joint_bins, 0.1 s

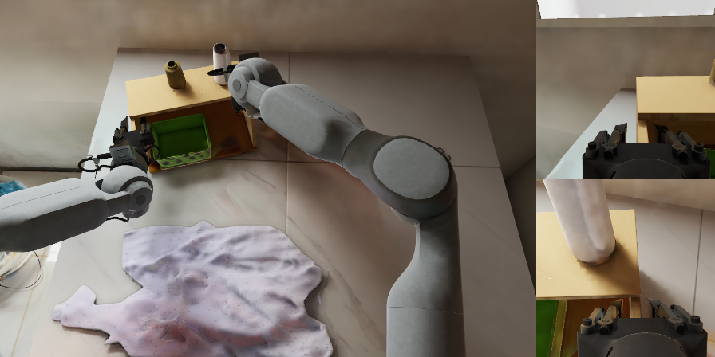R joints 34 83 -84 52 140 -38 36, 747 37 99, 48 13 -87, 27 -96 0, 35. L joints 147 40 -84 -96 -107 -19 -55, 688 324 119, 90 26 -34, 27 -96 0, 38. Camera 113 -38 922, 45 2 -89, 3 -100 0

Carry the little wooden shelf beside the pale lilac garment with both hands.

128 128 128 128 128 128 128 0 128 128 128 128 128 128 128 0
